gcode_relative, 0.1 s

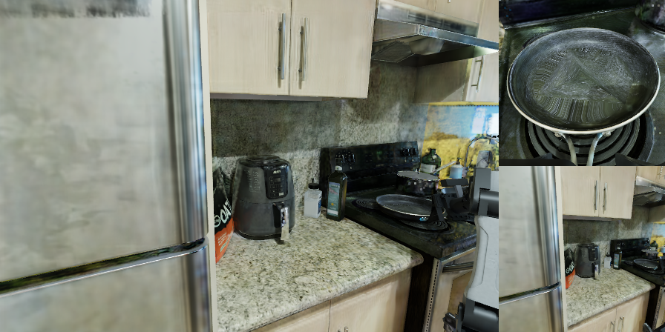R 338 -396 35, 85 -21 -49, -25 -97 -2, 73. Camera -248 652 453, 91 -36 -20, -37 -93 0

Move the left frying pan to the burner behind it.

G91 G1 X0.0 Y0.0 Z0.0 A0.0 B0.0 C0.0 S71.2
